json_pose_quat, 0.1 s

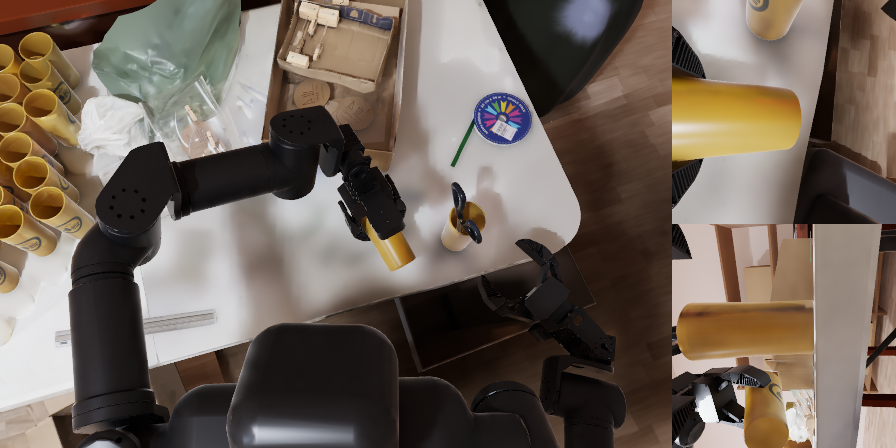R 322 -314 97, 77 64 1, -64 77 0, 94. L 387 -114 71, -23 -27 -93, -43 89 -15, 59. Camera 59 -22 1138, 30 -1 -95, -3 -100 0
{"right": {"position": [0.322, -0.314, 0.097], "rotation": [0.666, -0.238, 0.664, 0.243], "gripper": 0.094}, "left": {"position": [0.387, -0.114, 0.071], "rotation": [0.143, 0.208, -0.961, 0.111], "gripper": 0.059}}

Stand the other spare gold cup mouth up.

{"left": {"position": [0.387, -0.112, 0.080], "rotation": [0.081, 0.154, -0.977, 0.120], "gripper": 0.054}}
